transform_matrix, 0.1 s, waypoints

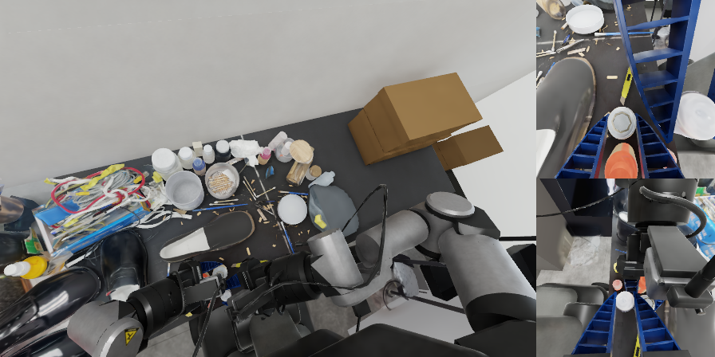R 153 88 122, -4 72 -69, 100 7 2, 24. L 196 93 47, 1 -70 -71, -100 0 0, 36. Camera 269 73 735, 19 -27 -94, -32 -93 20
right matrix: -0.058 0.998 -0.037 0.153 0.686 0.066 0.725 0.088 0.726 0.017 -0.688 0.122; gripper: 0.024
left matrix: -0.001 -1.000 0.005 0.196 -0.709 -0.003 -0.705 0.093 0.705 -0.004 -0.709 0.047; gripper: 0.036

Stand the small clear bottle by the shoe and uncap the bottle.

right matrix: -0.045 0.998 -0.053 0.131 0.682 0.070 0.728 0.085 0.730 -0.004 -0.683 0.092; gripper: 0.008
left matrix: -0.001 -1.000 0.002 0.195 -0.710 -0.001 -0.705 0.092 0.705 -0.002 -0.710 0.046; gripper: 0.024
